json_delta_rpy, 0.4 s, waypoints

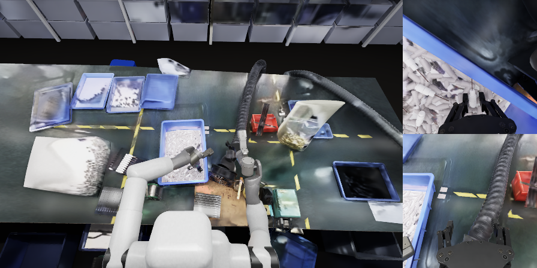R 572 -229 220, 81 11 -58, 14 -99 0, 72. L 456 -10 34, 7 -8 -99, -73 -68 1, 21. Camera 79 -34 1234, 47 0 -88, 2 -100 0

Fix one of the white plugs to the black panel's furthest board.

{"left": {"grip": 0.00}}
